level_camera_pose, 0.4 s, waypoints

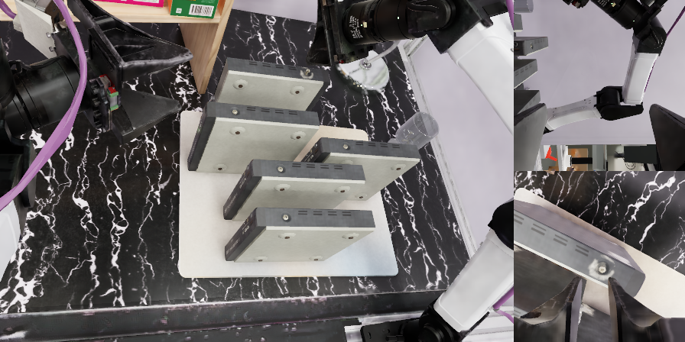R 244 454 484, -35 78 52, 84 2 54, 23. L 12 361 296, 79 0 62, 0 -100 0, 86. Camera 697, 26 85 46, 96 -29 0
R561614371465578552584502554023 L503590324579500562500400500086

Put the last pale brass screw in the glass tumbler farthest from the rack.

R562622372471583548585499552022 L503590324579500562500400500087
